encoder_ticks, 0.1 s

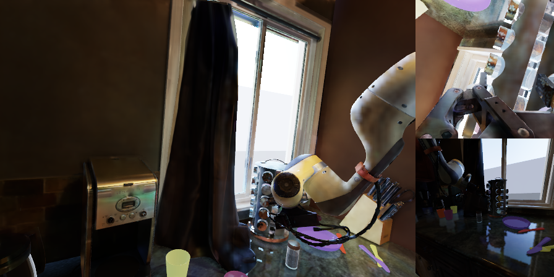R joints -8 2 10 -139 -98 130 117, 567 -128 211, 50 -74 -45, 69 66 -30, 62. Camera 52 587 523, 86 -51 -9, -50 -86 8
1954,2074,2163,463,929,3530,3378,62

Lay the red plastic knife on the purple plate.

1905,2026,2113,453,1067,3674,3235,62
